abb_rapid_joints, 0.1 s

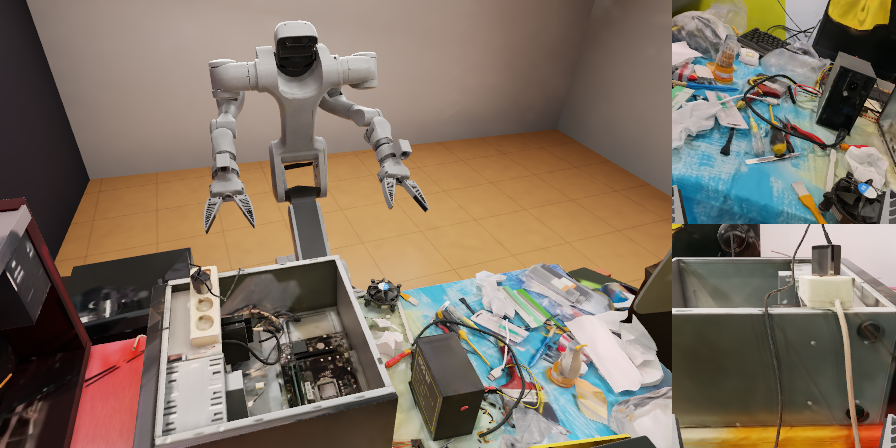R joints -144 4 9 -167 5 -23 6, 216 -263 184, 94 -1 -35, -1 -100 0, 119. L joints 141 -18 -9 -167 -16 30 -11, 217 269 175, 93 3 -36, 14 -95 29, 119. Base. Camera 1284 -204 896, -80 19 -56, 22 97 0
T_ROB_R: MoveAbsJ [-144.0,3.9,9.1,-166.7,5.4,-23.1,5.9], vmax, fine, tool0;
T_ROB_R: g_MoveTo 118.6;
T_ROB_L: MoveAbsJ [140.7,-18.2,-9.3,-167.1,-15.8,30.1,-10.8], vmax, fine, tool0;
T_ROB_L: g_MoveTo 118.7;
Set_base [0.0,0.0,0.0];

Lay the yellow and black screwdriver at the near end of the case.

T_ROB_L: g_MoveTo 119.4;
Set_base [9.7,-2.3,0.0];
